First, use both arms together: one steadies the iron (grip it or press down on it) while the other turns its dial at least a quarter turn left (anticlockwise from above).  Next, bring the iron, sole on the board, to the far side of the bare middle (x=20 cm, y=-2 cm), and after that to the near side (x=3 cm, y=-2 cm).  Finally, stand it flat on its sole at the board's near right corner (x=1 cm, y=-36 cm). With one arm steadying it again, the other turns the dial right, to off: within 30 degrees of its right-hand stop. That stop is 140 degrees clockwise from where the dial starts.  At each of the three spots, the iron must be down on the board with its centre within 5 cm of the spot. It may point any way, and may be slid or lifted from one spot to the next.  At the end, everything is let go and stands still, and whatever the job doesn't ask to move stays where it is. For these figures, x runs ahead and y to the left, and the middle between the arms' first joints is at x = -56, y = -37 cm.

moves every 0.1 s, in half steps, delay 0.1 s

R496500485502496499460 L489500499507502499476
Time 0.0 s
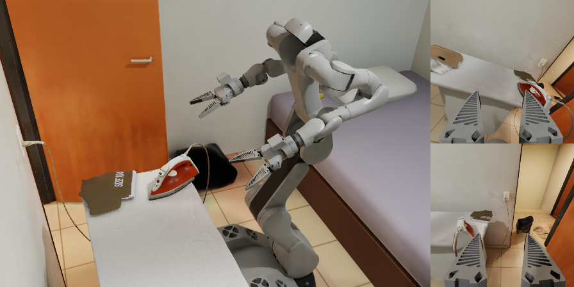C535 R479766704414538465463500593119e636722744 L524769587414541470456470585119e670722654

R492498473502494499460 L477500500514504499476
R483496452502490499474 L456494502523508500489e452596451
R481496439502486496500 L443492501528510501500e420626436
R476494430503484498500 L432492507531514501500
R475492426503482498500 L426488512532514503500
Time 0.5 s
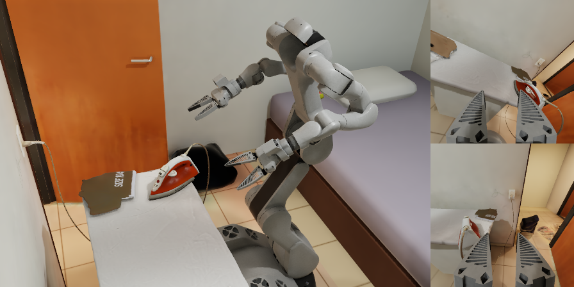C535 R477767695418542460456500590075e629731745 L517771587414548483460456580094e660739646

R482492451502488499500 L445486507521508504500
R484492449503488500500 L451492505521508501500e451546401
R485500435503486498500 L444500513530510499500e463532374
R484496454502490499500 L461506505523508497500e484516388
R482496454502488499500 L455506504528510496500e484506381
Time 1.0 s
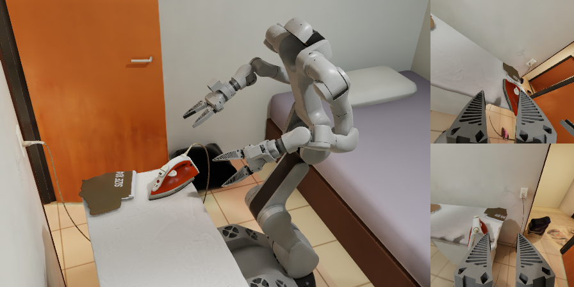C535 R473767680425545451445499584075e613747746 L505770592413549501466439572094e643755628

R487504437505484496500 L448508515532512495500
R488500449503488498500 L465506504520506497500
R486496450502488499500 L465504507519506498500e503480422
R491504433502486496500 L456502524530510499500e497474408
R491502449500490497500 L471508512520506497500
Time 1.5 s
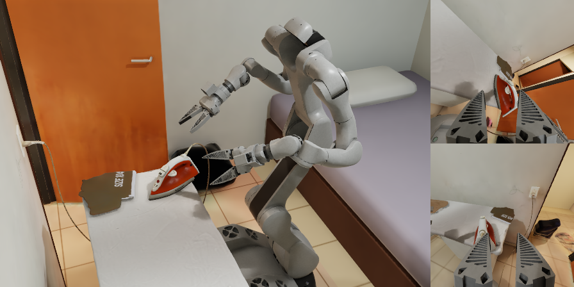C535 R471768668432548445437499578075e597757744 L495770597414547520471424558094e639755606

R488500451502488499500 L470508513520506497500
R494510436502484496500 L459504532530510499500e474484437
R494504449502488499500 L468504515522506498500e484480444
R492504451502490499500 L471506512520506497500
R497512437504486495500 L463504531529510498500
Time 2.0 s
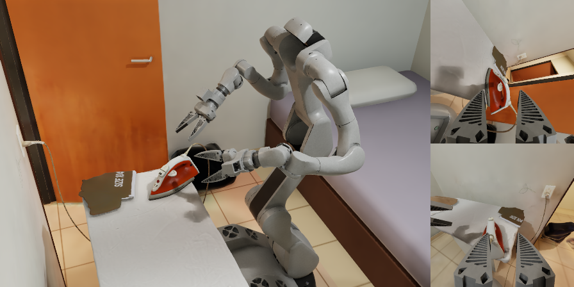C535 R469770655439551439429499571075e582762740 L487772603417543535473414543094e635751591

R496508452502488496500 L469504519522506498500
R494504459502490499500 L471500518522506498500
R498508456502490499500 L469500529527508499500
R501508459503490498500 L470502523523506500500
R501506472502494499500e457500510 L478500520517506499500e473494478
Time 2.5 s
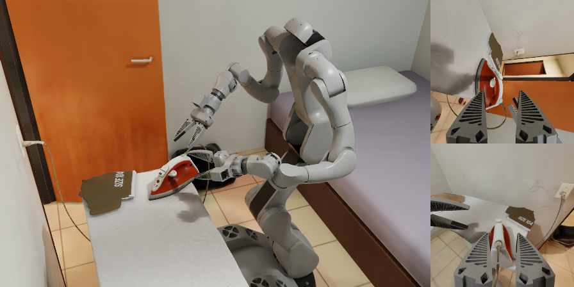C535 R469773644446553435423500564075e571764736 L480773610420535549474407524094e626751586

R498504481502496499500e460500513 L480498520516506501500e477490477
R492502493 L483502511514504499500
R494502492502498499500 L486500508512502499500
R500502490e475498507 L489500509509502498500
R498502497 L490498510508502501500
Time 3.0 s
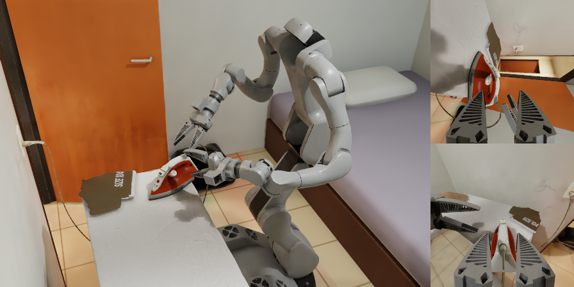C535 R469774639449554433421501561075e565764738 L476773615423529556474404514094e620750582

R494500505 L491500507508502501500
L493500511507504499500e489494489
L491500512507504499500e489492486
L494498505
L496498498
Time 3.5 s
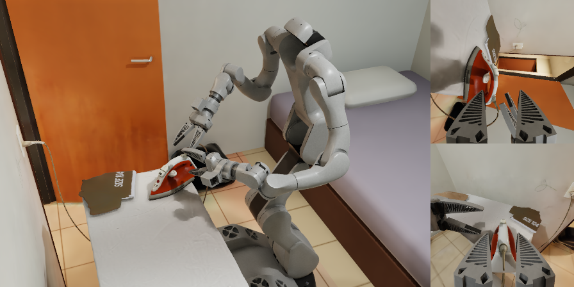C535 R469774639449555433421501561075e563764739 L474773617424526560474404509094e617750581

Re492498506
Re493498508
hold
hold
hold
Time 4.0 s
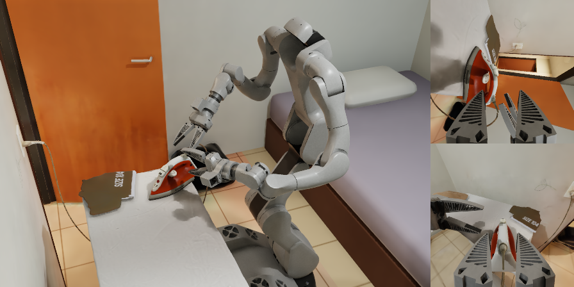C535 R469774639449555434421501561075e562764739 L474773617424525560474404508094e617749580

hold
hold
hold
hold
hold
R491524489 L490504510
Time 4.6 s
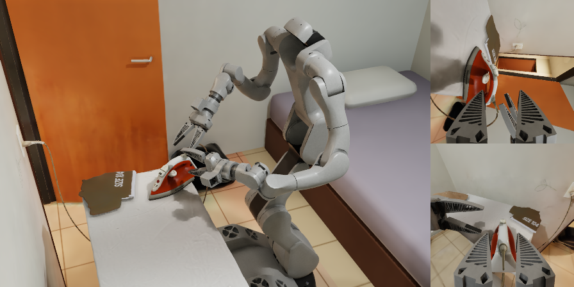C535 R469774639449555433421501561075e562764740 L474773617424525560474404508094e617749580

R485542481 L484508518
R489538486 L485508514
R490530490 L483508514
R490530487e488496517 L481510518
R489528489e484496518 L481508518
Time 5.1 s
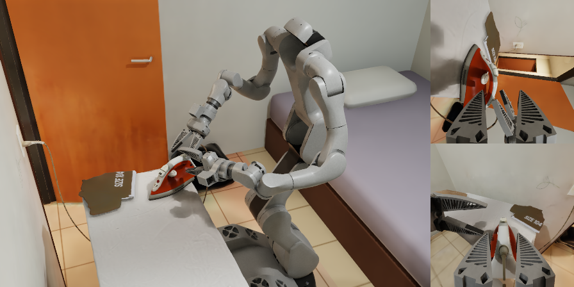C535 R466781635449555433421501561075e562763742 L470775621424525560474404508094e615751582

R490522490 L483508514
R494516489500498500500 L486506511
R497512490500498500480 L489506509
R497510492500498500480 L491506507
R497510492501498502490 L492506509
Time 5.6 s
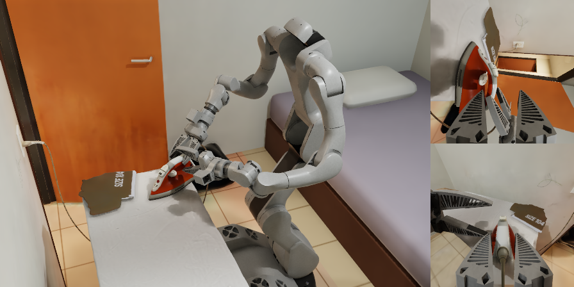C535 R464785633450555433421501561059e559763744 L467776624424525560474404508094e612752583

R497510492 L492506509500498500500
R497510492 L491506507
R498506497500500500460 L495504506
R499502498500500500460e492498506 L498502504
R500500500500500500460e492498506
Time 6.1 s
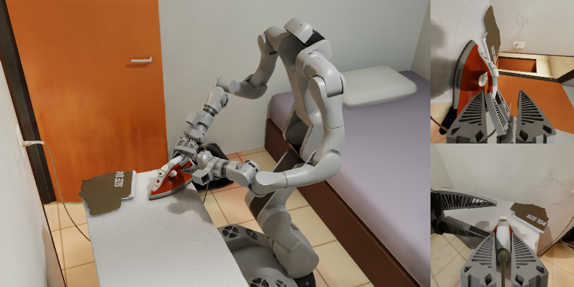C535 R463787632450555433420501560043e558763744 L465777625424525560474404507094e611753585

R500500500500500500460
R502500499500500500460
R502502499
R502504499
hold
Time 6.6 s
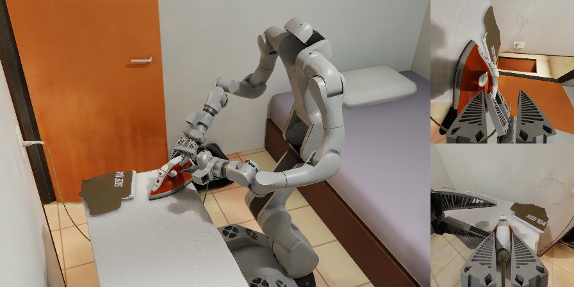C535 R463787632450555433420501560043e558763745 L465777625424525560474404507094e610753585

hold
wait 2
L484504492
L469506486
L460506481
L460504481
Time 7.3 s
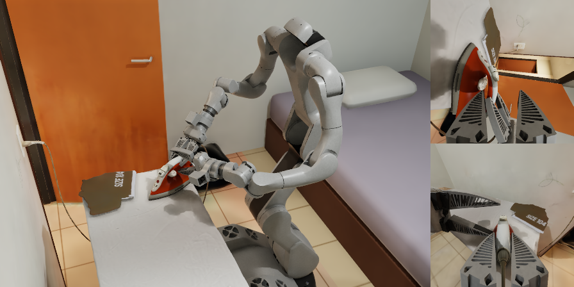C535 R463787632450554433420501560043e558763745 L461778624424525559474404508094e607753584

L464504483
L469502486
L478504497
L483506508
L492512509
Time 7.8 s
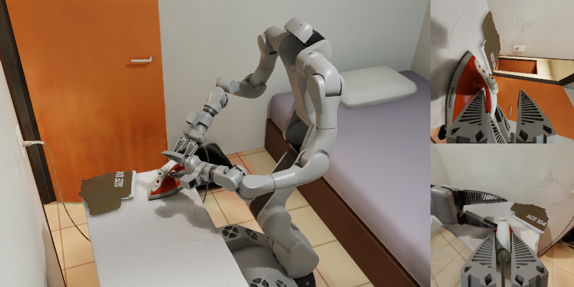C535 R463787632450554433420501560043e558763745 L453780621424525559474404508094e599751581

L498516504e494494492
L511512507e509496493
L521510504
L526510510
L528512516
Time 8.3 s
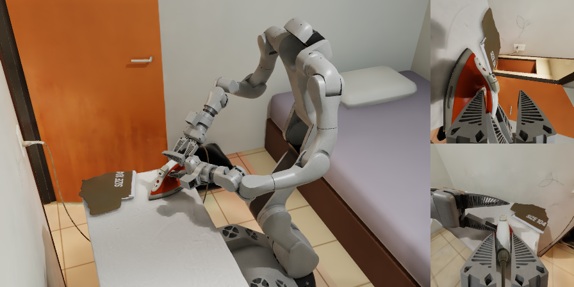C535 R463787632450554433420501560043e558763745 L454781623423524560475403507094e599751581

L525512519
L523512520
L521512524
L520512525
L514502515
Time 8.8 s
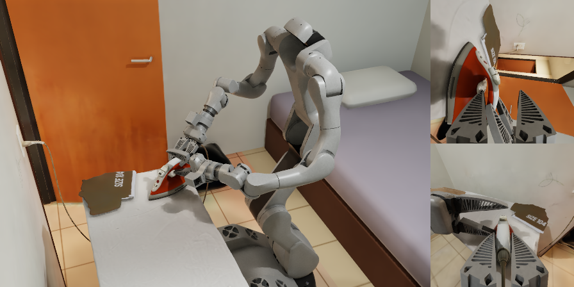C535 R463787632450554433420501560043e558763745 L458780627423524559476403507093e604753583

L509490505
L492490481
L477490457
L467496460
L463500478
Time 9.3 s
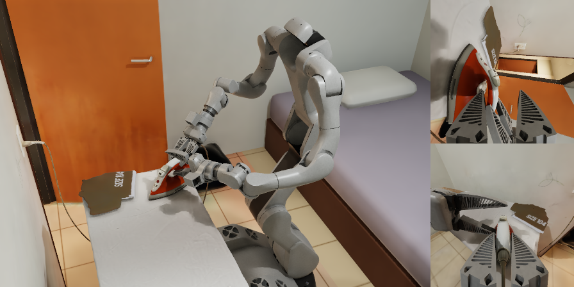C535 R463787632450554433420501560043e558763745 L456780624424525559474404508094e603752582

L478510492
L492514496
L511512507
L523508513
L529510518
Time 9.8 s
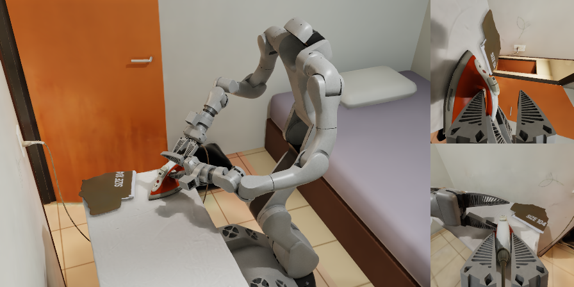C535 R463787632450554433420501560043e558763745 L453781622423524559475403507094e599751581

L528510519
L524510522
L523510523
L520510522
L517512522
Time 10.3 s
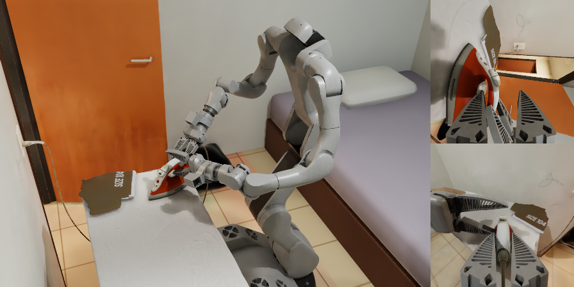C535 R463787632450554433420501560043e558763745 L458781626423524559476403507093e604753583

L513500513
L511490507
L516488498
L518488491
L519492488
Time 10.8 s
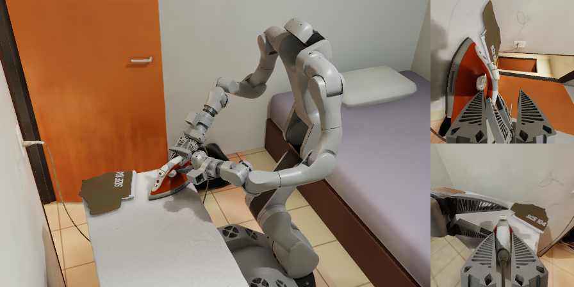C535 R463787632450554433420501560043e558763745 L460779628424525560475404508094e606753584

L517494492
L514496492
L512496493
L514496495
L514494495
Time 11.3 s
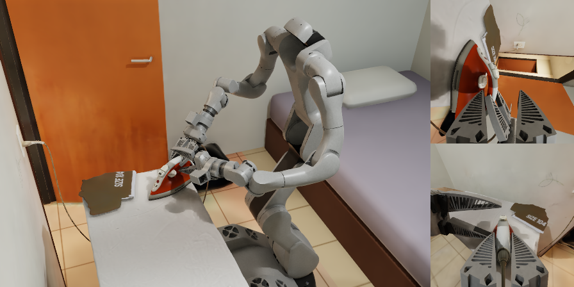C535 R463787632450554433420501560043e558763745 L463778626424525559474404508094e609753583

L514496495
L509498498
L506498501
L504498499
L504498499
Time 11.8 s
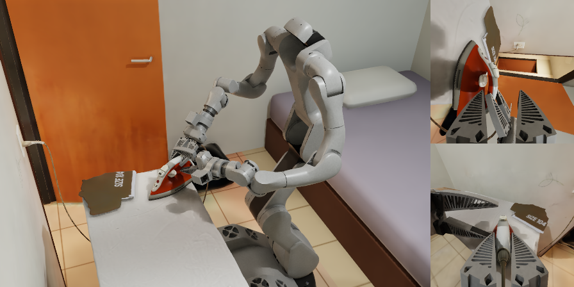C535 R463787632450554433420501560043e558763745 L465777625424525559474404508094e611752583

hold
hold
hold
hold
R500500500500500500523
R500500500500500500523
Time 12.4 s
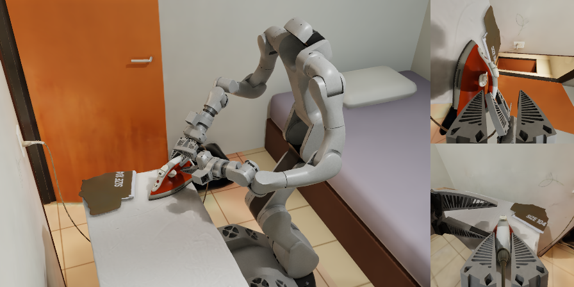C535 R463787632450554433420501560043e558763745 L465777625424525560474404508094e611752583

R510482513500500500532 L505512504498502507486
R517462525500500500516 L509522505495504516486
R525446532502500499508 L513532510493504521472
R523440536 L514532512494504522480
R517454525e486496508 L511522511497502515491
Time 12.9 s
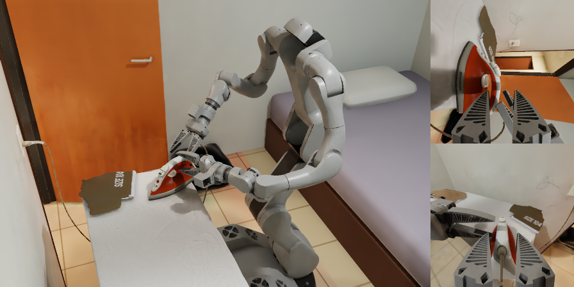C535 R466779637449555433420500561074e558763745 L467781626423518560486402513062e612753585

R514456522e479496506 L512522509497502512486e510492490
R505450529 L511524507495502516485e508490484
R504458518 L508524497495500509493
R503472510 L486514505
R500476510 L472508519
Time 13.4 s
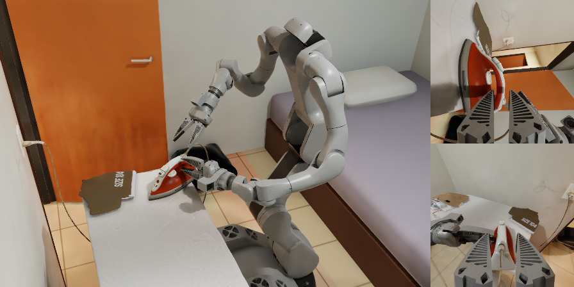C535 R469769641450555433420501561074e554762745 L469785628422511562498401515042e614753584

R497478512 L467506523
R496486508 L477502510
R498492504 L481502508
R500496503e483488531 L482504509
R500496503e481484540 L481504512
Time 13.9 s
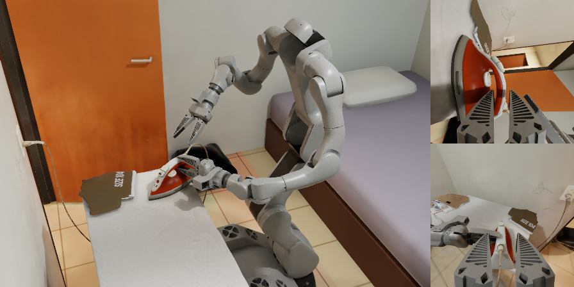C535 R469766643450555433421501561074e550761747 L465786632422511562498401515042e610754585

R495498504 L483504508
R497496500 L486504505
Re483484533 L488504504
Re478476547 L488504507
R495500504 L491504505
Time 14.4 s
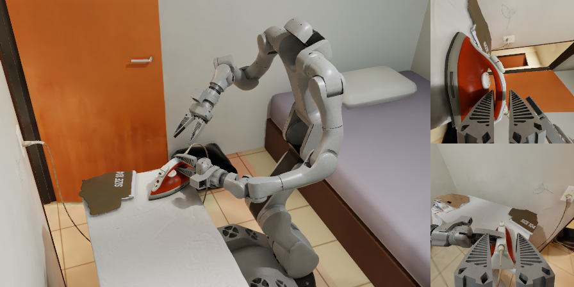C535 R469766643450555433420500560074e547758753 L462786634422511562498401515042e608755586

L493508501498500501460
Re482476542 L494510499498500501460
Re482476542 L494500499501500502473
R495502506 L496500498500500500473
L497500500500500500473
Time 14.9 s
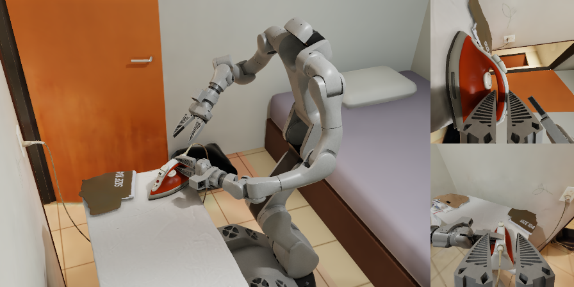C535 R469766643449555433420500561074e543755759 L461788635422512562498401516028e606755586

hold
hold
hold
hold
hold
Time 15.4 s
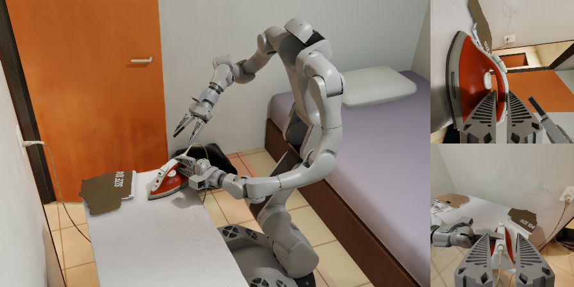C535 R469766643449555433420500561074e543754760 L461788635422512562498401516028e606755586

hold
hold
L497484490500496500490
L494470482
L488464459501490502490
L484458444502486503490
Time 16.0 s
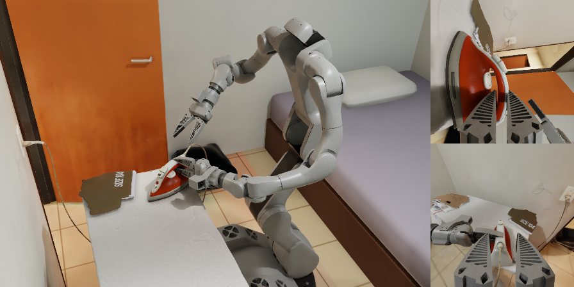C535 R469766643450555433420500561074e543754760 L460787631421514559496402517028e607755586

L489466460502490503490
L488478459502490503490
L484482444502486503490
L480482429502482503490
L480486432502484503490
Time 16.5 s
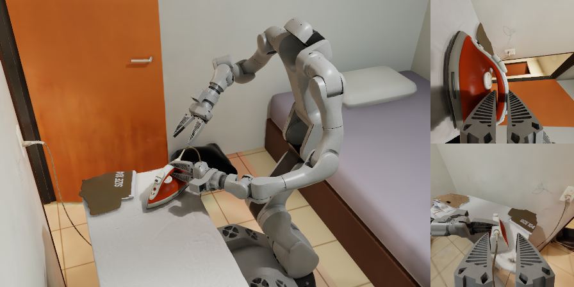C535 R469766643450555433420500561074e543754760 L457784618415514550494402517028e609755587

L481488434502484503490
L480484432502484503490
L480482429502484503490
L479484428502482503490
L479482430501482504490
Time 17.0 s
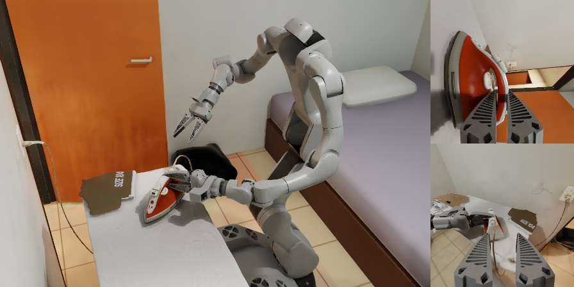C535 R469766643450555433420500561074e543754760 L453785601409514538491402516028e610755586

L480482432502484503490
L479486428502484503490
L479484428501484504490
L478482429501482504490
L478482426501482504490e485506509
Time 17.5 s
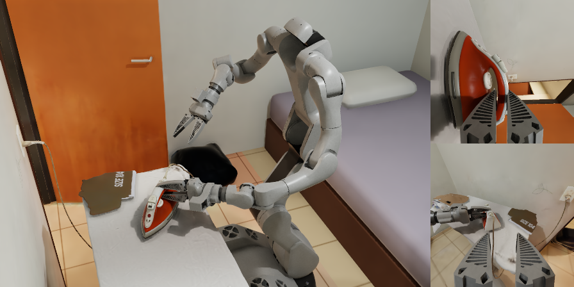C535 R469766643450555433420500561074e543754760 L449785585404514526490402514028e609755586

L479484428501484504490
L479484430501484504490
L479484428501482504490
L479482428501482504490
L479484428500484503490
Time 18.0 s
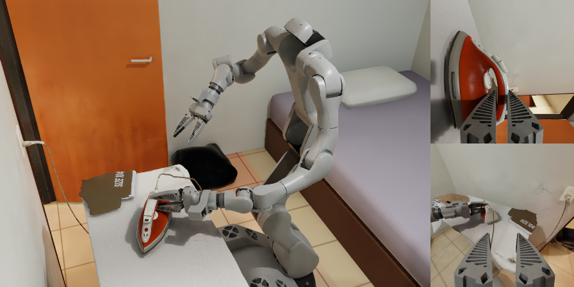C535 R469766643450555433420500561074e543754760 L444784566401513510488401513028e605755587

L479484425500484503490
L479484425500482503490
L479484428501482504490
L479484430501484504490
L482482438501486504490
